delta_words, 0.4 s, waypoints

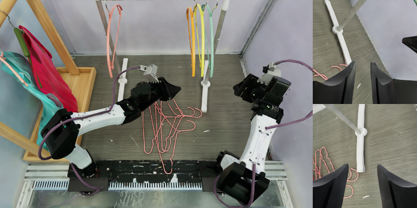R 356 683 461, -2 47 88, 93 34 -16, 49. L 75 684 471, 71 11 69, 56 -68 -47, 25. Camera 941, -1 87 49, 100 1 0

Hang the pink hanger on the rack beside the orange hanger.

R right 0 tipaway 0 open 1 L right 21 down 85 near 36 ccw 3 tipleft 34 close 1
